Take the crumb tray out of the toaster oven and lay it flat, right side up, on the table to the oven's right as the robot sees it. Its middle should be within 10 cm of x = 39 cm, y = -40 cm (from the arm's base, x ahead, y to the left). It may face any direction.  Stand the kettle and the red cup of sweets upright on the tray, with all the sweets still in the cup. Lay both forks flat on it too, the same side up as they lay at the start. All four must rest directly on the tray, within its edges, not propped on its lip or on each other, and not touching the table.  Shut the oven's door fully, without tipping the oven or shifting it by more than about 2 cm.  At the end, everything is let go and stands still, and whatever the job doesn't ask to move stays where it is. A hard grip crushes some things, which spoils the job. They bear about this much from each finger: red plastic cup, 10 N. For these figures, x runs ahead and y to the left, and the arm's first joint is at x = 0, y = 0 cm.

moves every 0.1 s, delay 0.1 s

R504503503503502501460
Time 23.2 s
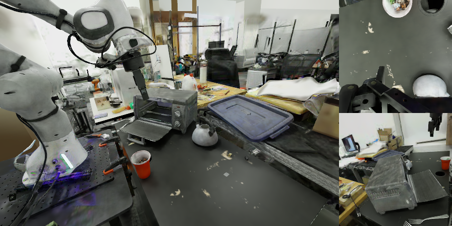C525 R476549379521596483478521595089e353449360

R508506506506504502460
R517519516515511507460
R526529524522517510460
R527547531527524515460
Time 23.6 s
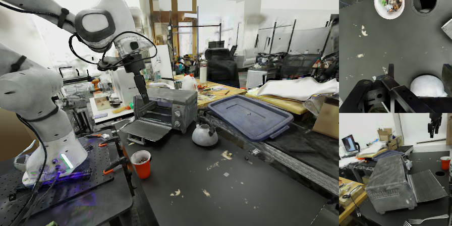C525 R477553382516598494485509598056e359447360

R526561533529528518460
R513573536526528520470
R501578538522527521479
R489573548518522519489
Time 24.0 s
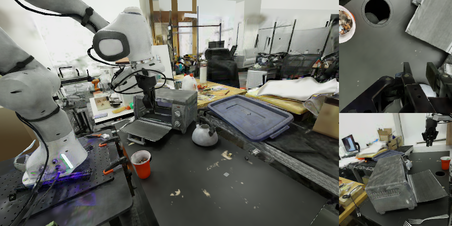C525 R478572394499598522516479596017e380443363

R481566557516518517500
R475557566514513514500
R471551571513510513500
R469546576511507511500
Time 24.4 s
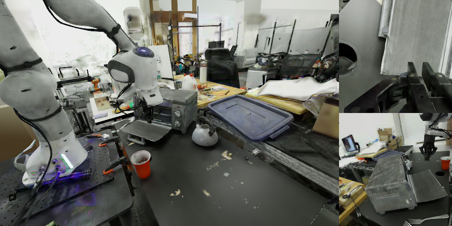C525 R467590413486591540538467587015e398444372

R468543579510506510500
R478539575508504507500
R489537570506503505500
R504530553503501503500
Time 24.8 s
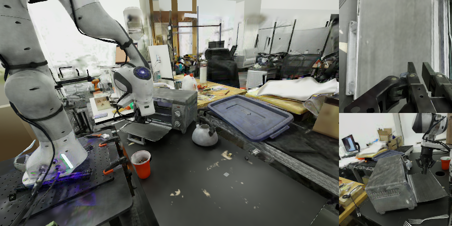C525 R455601439479584550547464580015e409449384

R515524539
R518516523
R516510512
R511505506
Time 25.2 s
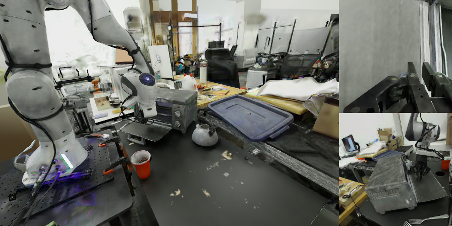C525 R457606445478583550548464580015e415452391

R508502504
R507501504
R507501504
R506501503
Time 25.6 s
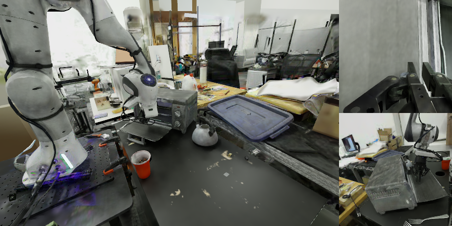C525 R458606446478583551548464580015e416453392

R504502501
R502502500
hold
hold
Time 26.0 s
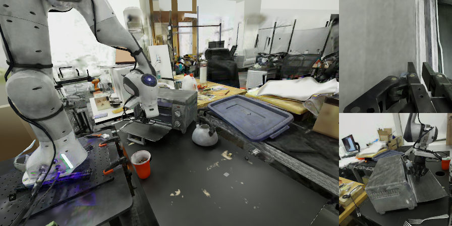C525 R459606446479583551547463580015e416453392

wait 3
R503499505
R506499511
R510500520
R513501526500500500500
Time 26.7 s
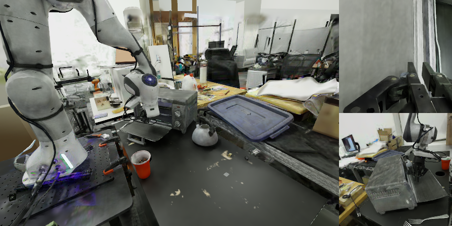C525 R461606449479583551546462580015e417454393

R514503529
R514505529499500501500
R511509523
R507512516498501502500
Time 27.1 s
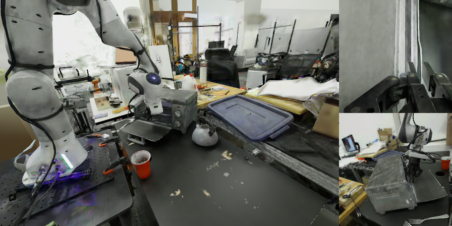C525 R465606457480583553545460580015e419456396

R504512510497501502500
R502510506497502502500
R501508505498502502500
R501506505498502502500
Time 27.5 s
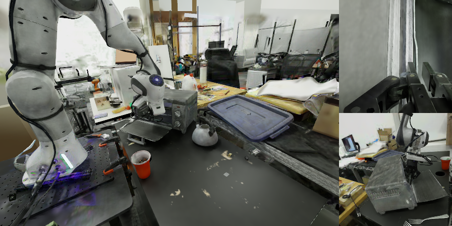C525 R466609458479583552545461580015e422458398

R500504505
R500503505
R500503505
R500504505
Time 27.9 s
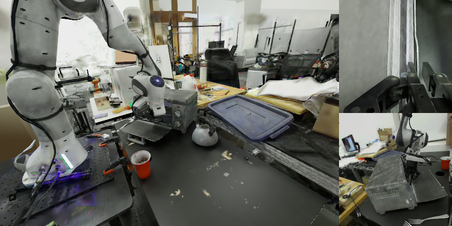C525 R466610459479583552545461581015e423459399

R500504505
R500504505
R500504505
R500504505
R500504505
R500504505
R500504504
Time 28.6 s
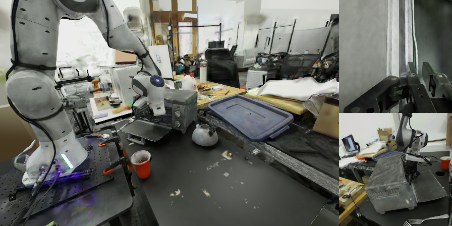C525 R466610459479583552547462580016e423459399

R500504504
R500504504
R500504504
R500504504
R500504503
R500504503
R500504503
R500504503
R500504502499499500491
R500504500499499500491
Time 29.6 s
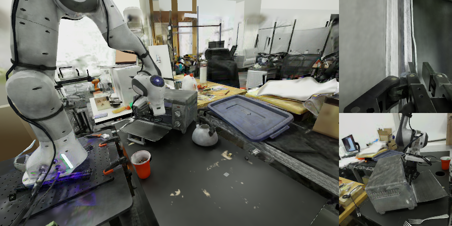C525 R466610459479583552547462580013e423459399

R500504500499499500494
R501502499
R501502499499499500494
R501502499499499500494
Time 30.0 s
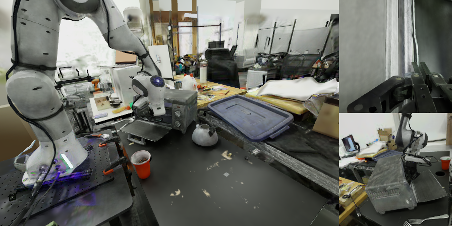C525 R466610459479583552547462580005e423459399

R501501499499499500495
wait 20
R501498499498499500498
R500496499497499501498
R499493498495499502498
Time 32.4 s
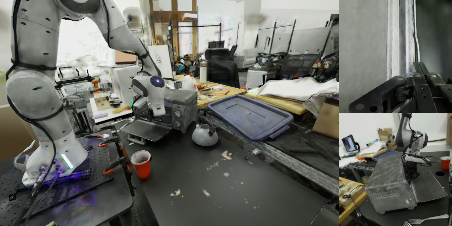C525 R466610459478583551547463580003e423459399

R499489497493499503498
R498487496493499503498
R498484496494499503498
R498485496496500502498
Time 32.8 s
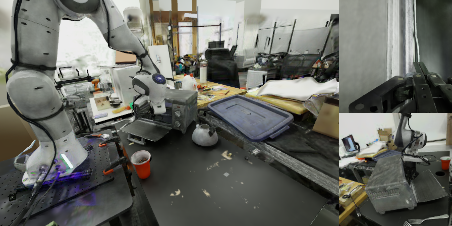C525 R466610459476586545548470583003e422459400

R498485496
R498485496
R498485495
R498485495
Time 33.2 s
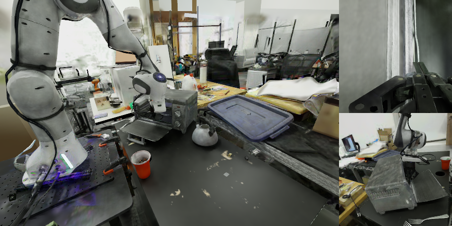C525 R466610459475586544548472583003e421459400

R497486495
R496488496
R495491497
R495495497
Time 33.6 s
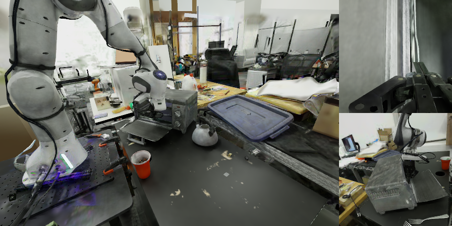C525 R467607459476586544548471583003e420458399

R495499497
R496502497
R498504498
R500504499
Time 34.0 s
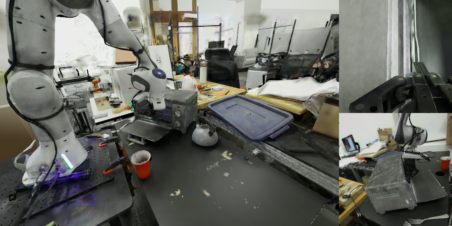C525 R465606458475586544548471583003e419457398

R501503500
R501502501
R502502501
R502502501
R502502501
R502502501
R502502501
R502502501
R502502501
R498501495
R495500489499499501498
R488497477
R481494467498500502498
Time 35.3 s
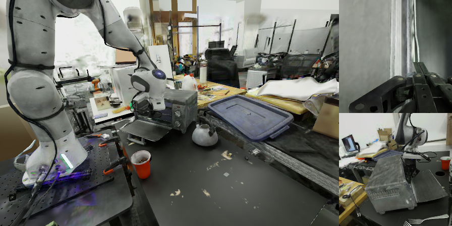C525 R465607456474587543548473584003e419456397

R474488457497500502498
R467483448496500503498
R463477443495500504498
R461471442494501504498
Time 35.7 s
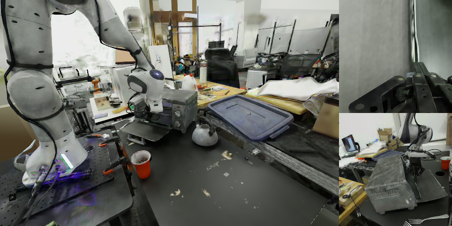C525 R459606444471588538547478585003e415453392

R461464444493502505498
R460459446492502505498
R461456448492502505498
R461455449492503505498
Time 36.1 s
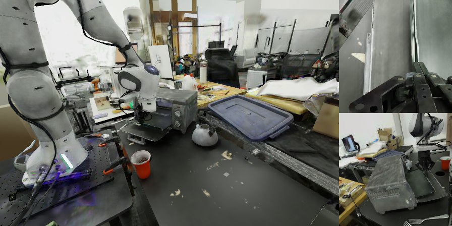C525 R449597425465590527547492588003e404446380

R464455449492503505498
R467457449492503504498
R487462452495503503498
R505468456497503501498
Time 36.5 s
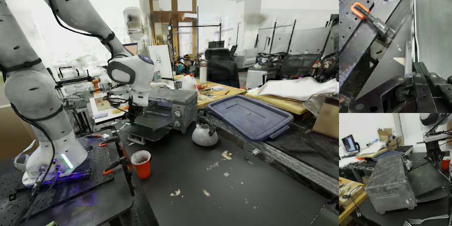C525 R443588412460590519548502588003e394443369

R528472454
R544475451501502499498
R552474444504501498498
R554474437507500497498
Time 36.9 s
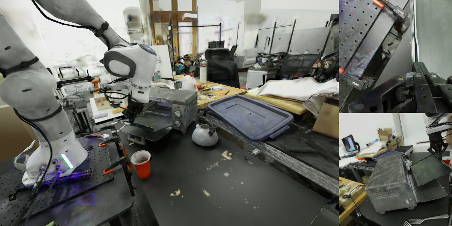C525 R452580397462590520551502586003e389443363

R553478431509499496498
R552482428510498496498
R552488428510497495498
R553492428510497495498
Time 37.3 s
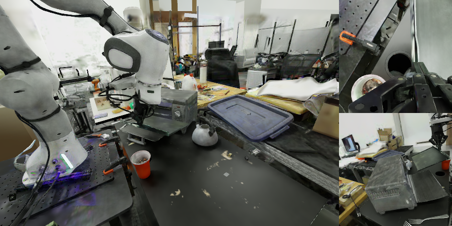C525 R468574375467590529552492585003e393443362

R554499429510497496498
R556504432511497496498
R558517433511497496498
R560528433511497496498
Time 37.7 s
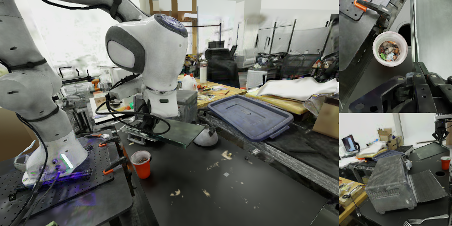C525 R481573352472589536551482584003e407447362

R559543434510497496498
R559554435510497496498
R557565437509497496498
R556572440509497496498
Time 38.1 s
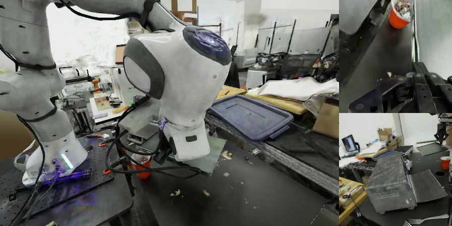C525 R496587328475587542551474582003e433462359

R551577449509497496498
R548579457509497496498
R538570473508497496498
R530560486507497496498
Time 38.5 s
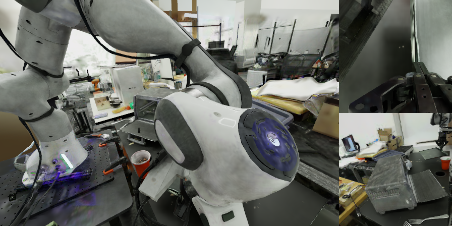C525 R504607315475586545550471582003e448478352

R523541497506498496498
R520526503505499496498
R518511505504499495498
R517502505504500495498
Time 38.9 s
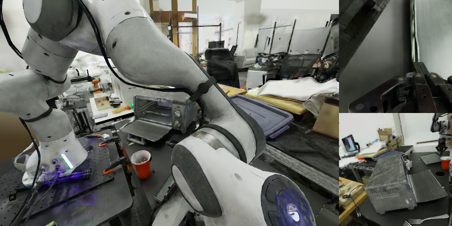C525 R507619313474585546549470582003e454489348

R515498505504500495498
R513498505504500495498
R512499506504500495498
R511499506504501495498
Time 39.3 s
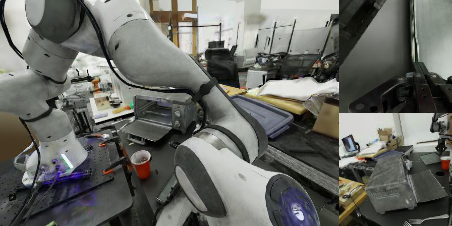C525 R508619314474585546548470582003e454490347

R509499505504501496498
R505499502503500498498
R503500501
hold
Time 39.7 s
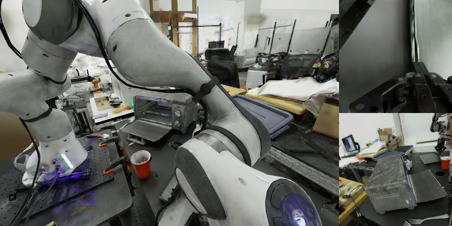C525 R510618314477584549547465581003e454490346

hold
hold
hold
hold
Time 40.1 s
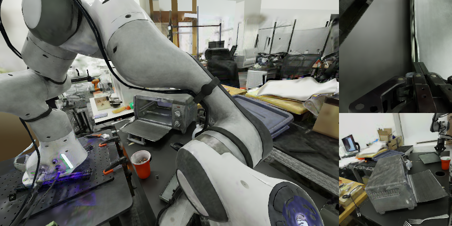C525 R510619315477584550547465581003e454491346

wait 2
R499501499
R500503499
R500505499
R501507498
R501506498
R501504498
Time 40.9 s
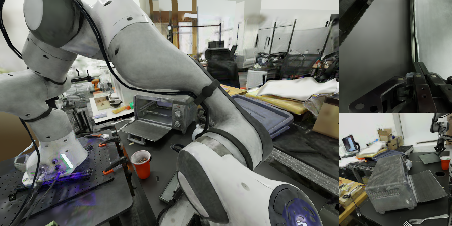C525 R510620315477584549547465581003e455492346

R501503499499501499518
R500503499499501499518
R500503498499501499515
R500504498499500500505
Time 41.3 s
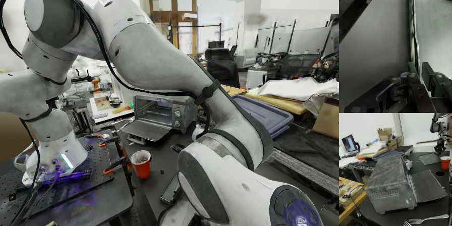C525 R511620315477584550547465581020e455492346

R500503498
R500503499
R501502499
hold
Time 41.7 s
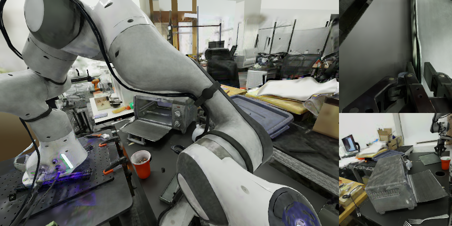C525 R511621314477584549547465581020e455492346

hold
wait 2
R501493496
R502487493
R504476489
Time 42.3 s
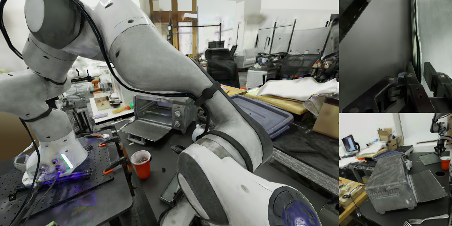C525 R512620314478584549547465581020e455492345

R503466488500501502500
R496466503501502506480
R489469519502503509480
R480479546502505513484
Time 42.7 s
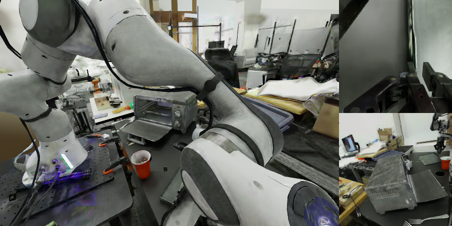C525 R514614313478584550548465580007e454491346

R472487567502506517494
R464492587502507520500
R459493596502508521500
R456491598502508521500
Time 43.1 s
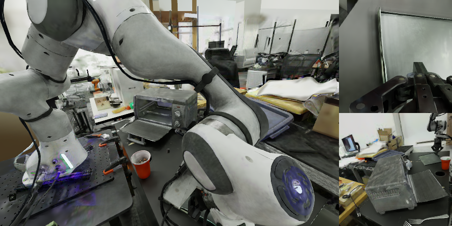C525 R507614337467577555558471576001e454486353

R456489596502509521500
R457488595501509521500
R458489594501510521500
R459489594501510520500
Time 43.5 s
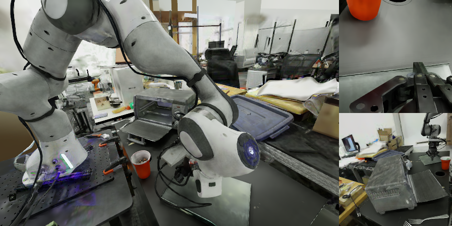C525 R499615362457569558566481573001e453483362

R459490594500510521500
R462490585500509519500
R465490576499508518500
R473490555499507514500
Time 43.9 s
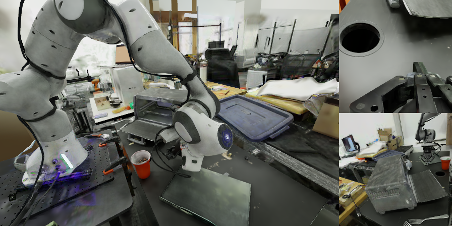C525 R489615389448560561572492568001e453481369

R479490538498506511500
R485489519498505507500
R489489508499505505500
R491489503499504503500
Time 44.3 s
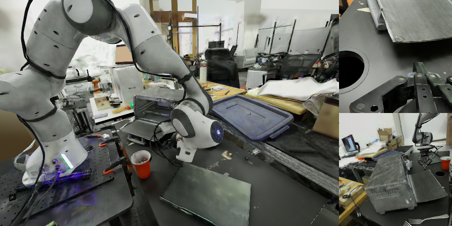C525 R486615398446556562574498567001e453481373

R492489502499504503500
R492489502499504503500
R492489502499504503500
R493490501499503502500
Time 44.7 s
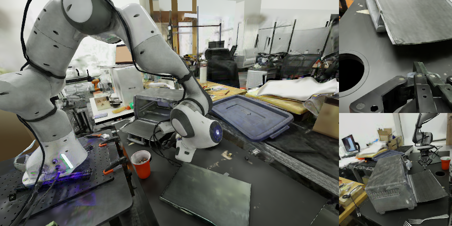C525 R485615399446556563575499566001e452480373

R495492501
R497496500
hold
hold
